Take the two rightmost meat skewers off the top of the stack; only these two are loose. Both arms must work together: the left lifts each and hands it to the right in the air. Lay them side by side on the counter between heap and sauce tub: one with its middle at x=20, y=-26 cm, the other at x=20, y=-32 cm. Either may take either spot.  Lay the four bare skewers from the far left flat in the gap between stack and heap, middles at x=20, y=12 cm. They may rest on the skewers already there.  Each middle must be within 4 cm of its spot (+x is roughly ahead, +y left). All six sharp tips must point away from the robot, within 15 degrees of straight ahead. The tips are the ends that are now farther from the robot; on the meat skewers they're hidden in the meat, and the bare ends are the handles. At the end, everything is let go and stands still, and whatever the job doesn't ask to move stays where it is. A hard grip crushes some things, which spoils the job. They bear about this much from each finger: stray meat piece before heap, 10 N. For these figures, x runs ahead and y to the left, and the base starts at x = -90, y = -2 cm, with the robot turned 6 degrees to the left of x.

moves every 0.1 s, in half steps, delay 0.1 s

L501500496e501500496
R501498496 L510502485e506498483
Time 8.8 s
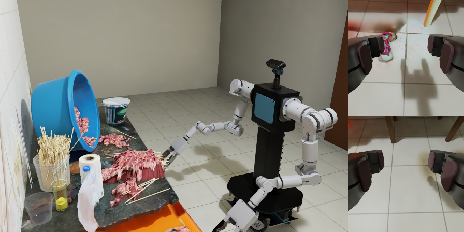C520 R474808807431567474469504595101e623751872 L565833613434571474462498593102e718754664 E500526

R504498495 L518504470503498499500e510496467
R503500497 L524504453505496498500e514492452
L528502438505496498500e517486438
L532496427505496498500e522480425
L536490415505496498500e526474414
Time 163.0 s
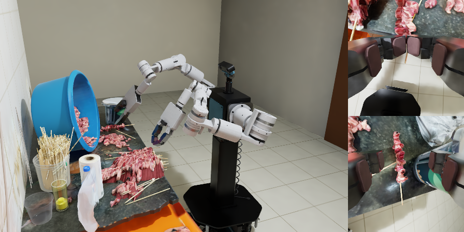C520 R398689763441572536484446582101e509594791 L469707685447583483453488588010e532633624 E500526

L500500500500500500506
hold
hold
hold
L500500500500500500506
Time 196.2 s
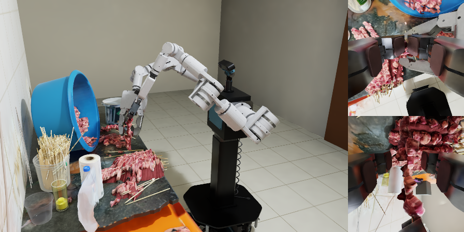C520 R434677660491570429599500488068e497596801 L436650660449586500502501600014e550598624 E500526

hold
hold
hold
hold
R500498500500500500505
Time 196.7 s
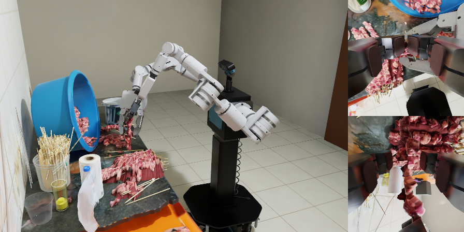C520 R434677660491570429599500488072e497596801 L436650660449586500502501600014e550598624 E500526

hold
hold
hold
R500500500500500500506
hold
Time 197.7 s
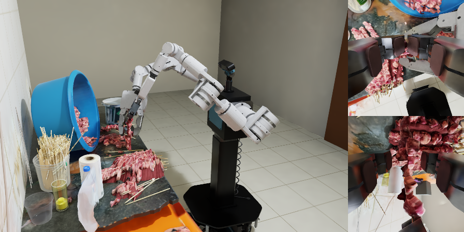C520 R434677660491570429599500488068e497596801 L436650660449586500502501600014e550598624 E500526

R500500500500500500505
hold
hold
hold
R500498500500500500505
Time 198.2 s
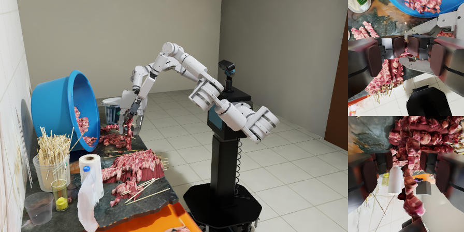C520 R434677660491570429599501488073e497596801 L436650660449586500502501600014e550598624 E500526

hold
hold
hold
R500500500500500500505
hold
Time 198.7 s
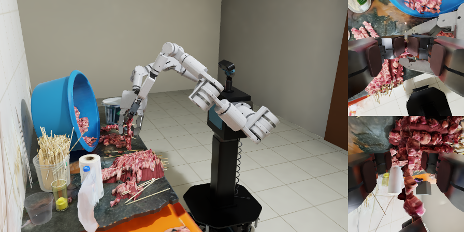C520 R434677660491570429599501488072e497596801 L436650660449586500502501600014e550598624 E500526

hold
hold
R500498500500500500505
hold
hold
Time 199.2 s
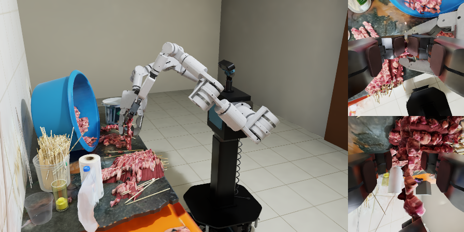C520 R434677660491570429599501488068e497596801 L436650660449586500502501600014e550598624 E500526

R500500500500500500505
hold
hold
hold
R500498500500500500505
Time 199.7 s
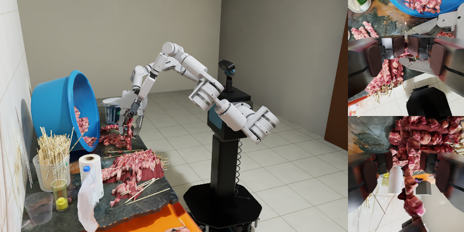C520 R434677660491570429599501488072e497596801 L436650660449586500502501600014e550598624 E500526

hold
hold
hold
R500500500500500500506
hold
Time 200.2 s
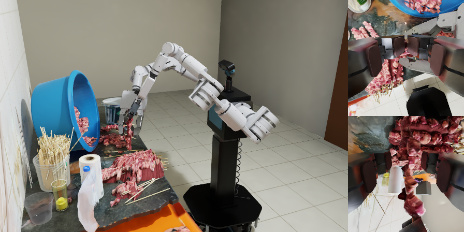C520 R433677660491570429599501488072e497596801 L436650660449586500502501600014e550598624 E500526

hold
hold
hold
hold
R500500500500500500475
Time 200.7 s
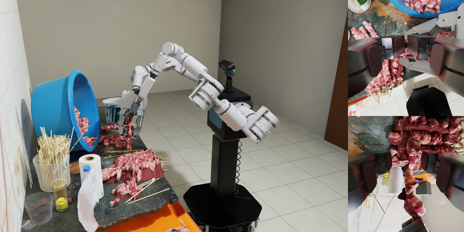C520 R433677660491570429599501488068e497596801 L436650660449586500502501600014e550598624 E500526

R500500500500500500479
R500500500500500500508
hold
hold
hold
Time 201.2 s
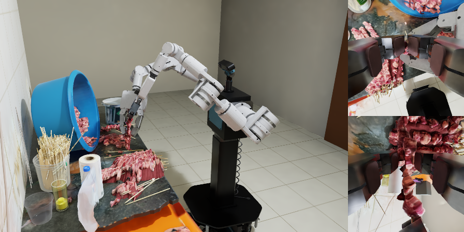C520 R433677660491570429599501488044e497596801 L436650660449586500501501600014e550598624 E500526

hold
hold
hold
hold
R498498499500500500505
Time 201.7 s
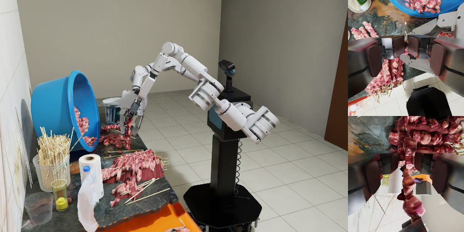C520 R433677660491570429599501488048e497596801 L436650660449586500501501600014e550598624 E500526

hold
hold
hold
R500500500500500500505
hold
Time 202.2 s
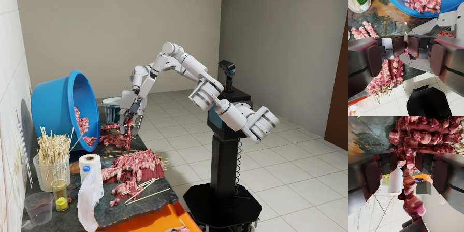C520 R433677660491570429599501488048e497596801 L436650660449586500502501600014e550598624 E500526

hold
hold
R500498500500500500506
hold
hold
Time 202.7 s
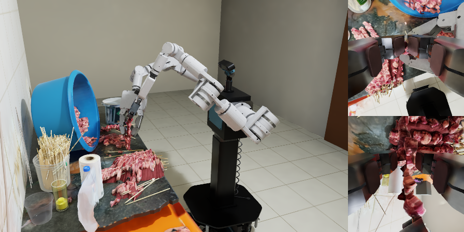C520 R433677660491570429599501488044e497596801 L436650660449586500502501600014e550598624 E500526

hold
R500500500500500500506
hold
hold
hold
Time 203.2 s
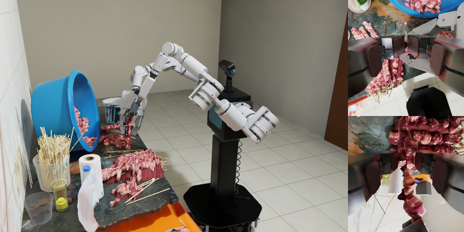C520 R433677660491570429599501488042e497596801 L436650660449586500502501600014e550598624 E500526

R500500500500500500505
hold
hold
hold
hold
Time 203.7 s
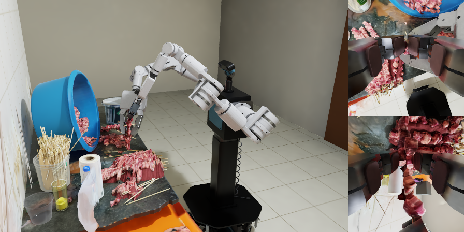C520 R433677660491570429599501488045e497596801 L436650660449586500502501600014e550598624 E500526

hold
hold
hold
hold
hold
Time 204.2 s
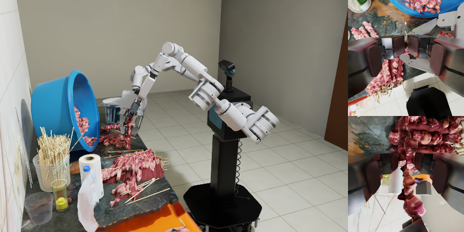C520 R433677660491570429599501488048e497596801 L436650660449586500502501600014e550598624 E500526

hold
hold
hold
R500498500500500500505
hold
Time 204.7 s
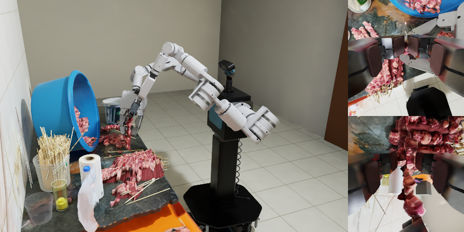C520 R433677660491570429599501488048e497596801 L436650660449586500502501600014e551598624 E500526

hold
R500500500500500500473
R500500500500500500477
hold
R500500500501500498510
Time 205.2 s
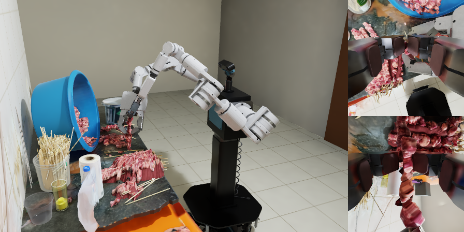C520 R434679660491570429599500488019e497596800 L436649660449586500502501600014e551598624 E500526

hold
R500498500500502500506
hold
R500498500500500500506
hold
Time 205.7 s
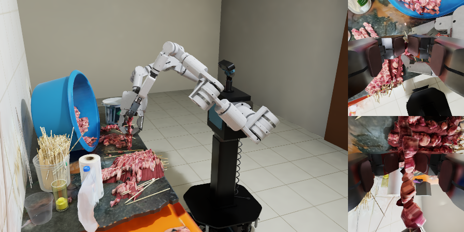C520 R434679660491571430599500488016e497596800 L436649660449586500502501600014e551598624 E500526

R500500500500500500507
hold
hold
hold
hold
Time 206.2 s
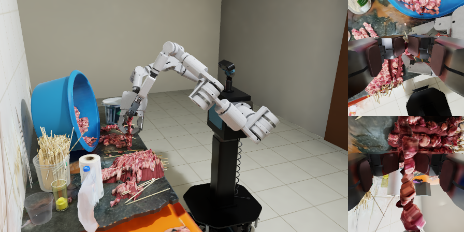C520 R434679660491570430599500488018e497596800 L436649660449586500502501600014e551598624 E500526

R500500500500500500505
hold
R500500500500500500506
hold
R500500500500500500507
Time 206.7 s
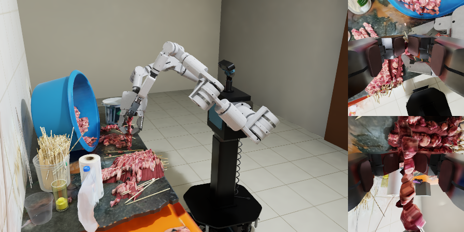C520 R434679660491570429599500488019e497596800 L436649660449586500502501600014e551598624 E500526

hold
hold
hold
hold
R502500501500500500505
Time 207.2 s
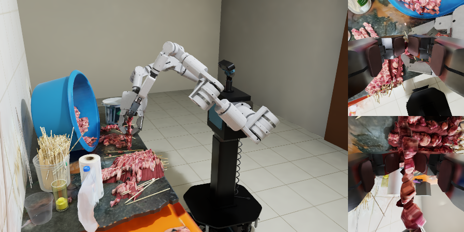C520 R434679660491570430599500488017e497596800 L436649660449586500502501600014e551598624 E500526

hold
R500498500500500500506
hold
R500500500500500500507
hold
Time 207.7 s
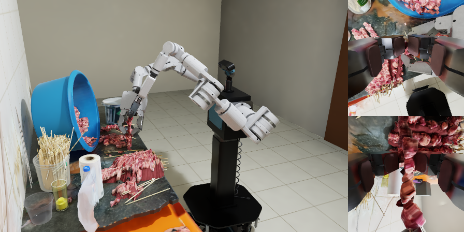C520 R434679660491570430599501488016e497596800 L436649660449586500502501600014e551598624 E500526

hold
hold
hold
hold
hold
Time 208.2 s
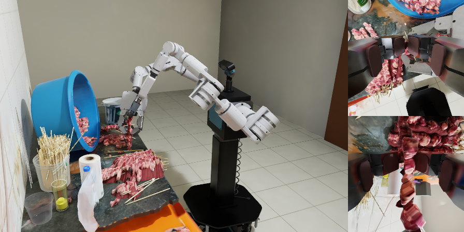C520 R434679660491570429599501488017e497596800 L436649660449586500502501600014e551598624 E500526

R499500502500500500506
hold
R500500500500500500507
hold
hold
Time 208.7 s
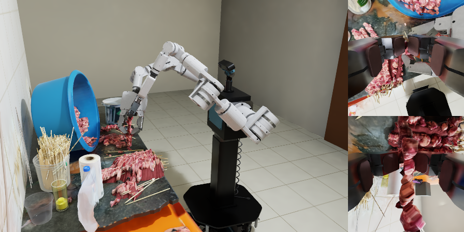C520 R434679660491570429599500488019e497596801 L436649660449586500502501600014e551598624 E500526

hold
hold
R500500500502500501505
hold
R500500500500500500505
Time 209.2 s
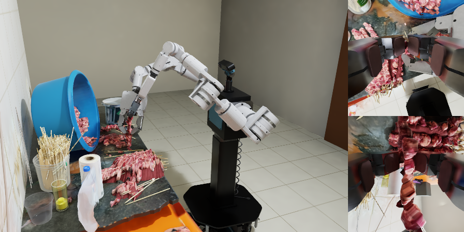C520 R434679660491571430599501488018e497596800 L436649660449586500502501600014e551598624 E500526

hold
R502502501501500498506
hold
R500498500500500500507
hold
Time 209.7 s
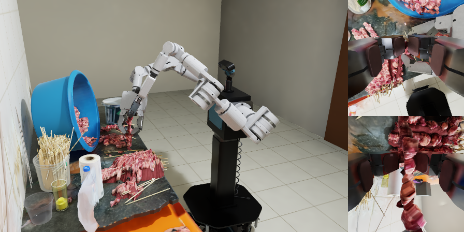C520 R434679660491571430599500488015e497596800 L436649661449586500502501600014e551598624 E500526

hold
hold
hold
R502500501500500500505
hold
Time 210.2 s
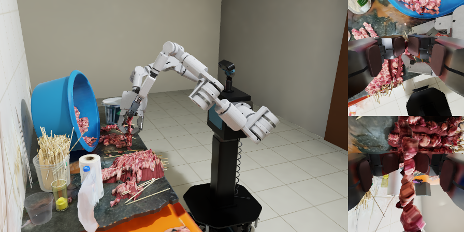C520 R434679660491571430599501488017e497596800 L436649660449586500502501600014e551598624 E500526

R500500500500500500505
hold
R500500500500500500506
hold
R500500500500500500507
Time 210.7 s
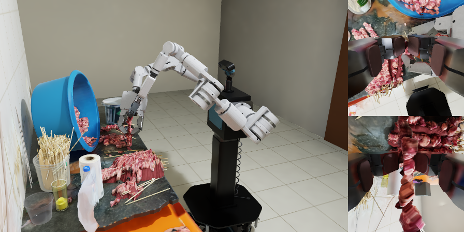C520 R434679660491570430599500488019e497596800 L436649660449586500502501600014e551598624 E500526

hold
hold
hold
hold
R500500500500500500505
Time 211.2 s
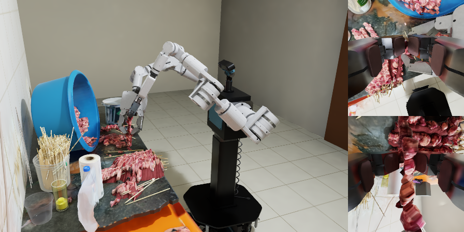C520 R434679660491571430599501488017e497596800 L436649660449586500502501600014e551598624 E500526

hold
R500500500500500500506
hold
R502500501500500500507
hold
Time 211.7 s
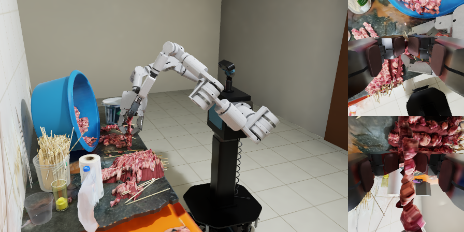C520 R434679660491571430599501488015e497596800 L436649660449586500502501600014e551598624 E500526

hold
hold
hold
hold
hold
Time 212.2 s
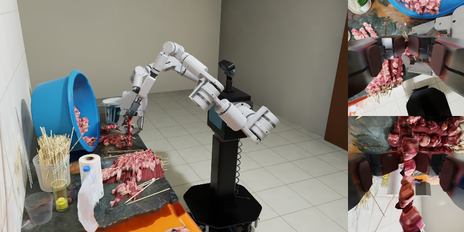C520 R434679660491570430599501488017e497596800 L436649660449586500502501600014e551598624 E500526

R500500500500500500505
hold
R500500500501500498507
hold
R498500499500500500505
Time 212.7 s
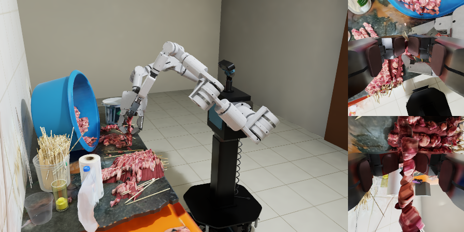C520 R434678660491570430599500488019e497596800 L436649660449586500502501600014e551598624 E500526

hold
hold
hold
hold
R502500501500500500505
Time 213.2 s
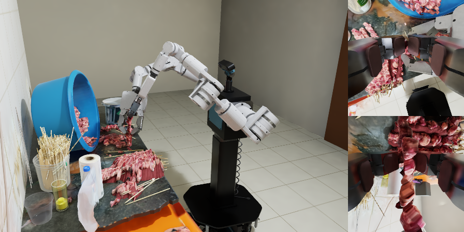C520 R434679660492571430599500488016e497596800 L436649660449586500502501600014e551598624 E500526

R500498500
R500500500500500500505
hold
R500500500500500500506
hold
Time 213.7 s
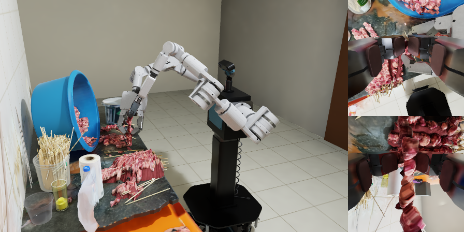C520 R434679660492571430599500488016e497596800 L436649661449586500502500600014e551598624 E500526

R500500500500500500507
hold
hold
hold
hold
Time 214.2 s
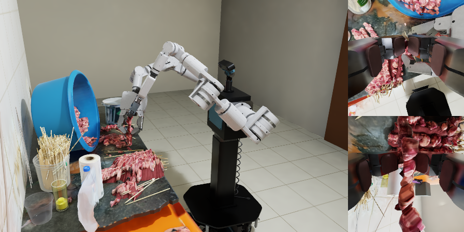C520 R434679660491570430599500488018e497596800 L436649660449586500502501600014e551598624 E500526

hold
hold
R500500500500500500505
hold
R502500501500500500506
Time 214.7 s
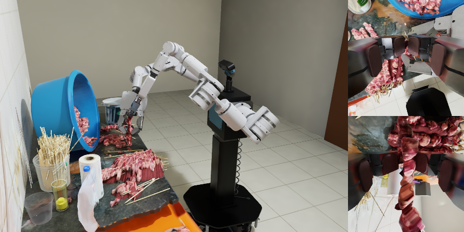C520 R434679660491570430599500488018e497596800 L436649660449586500502501600014e551598624 E500526

hold
R502502501500500500507
R500500500
hold
hold
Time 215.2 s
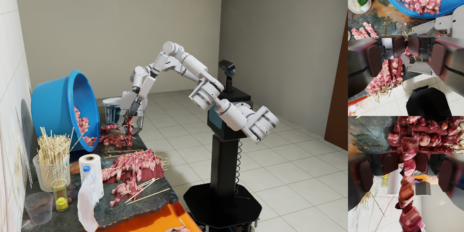C520 R434679660491570430599500488015e497596800 L436649661449586500502500600014e551598624 E500526

hold
hold
hold
R499500502502500501505
hold
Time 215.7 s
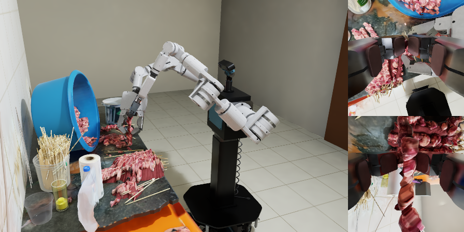C520 R434679660491571430599500488018e497596800 L436649660449586500502500600014e551598624 E500526

R500500500500500500505
hold
R502500501500500500506
hold
R500500500500500500507
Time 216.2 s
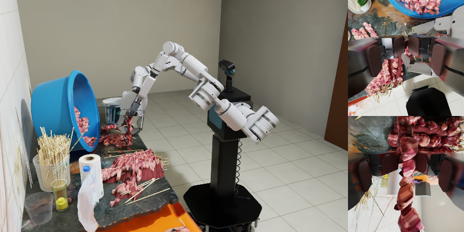C520 R434679660491570430599501488019e497596800 L436649660449586500502501600014e551598624 E500526

hold
hold
hold
hold
hold
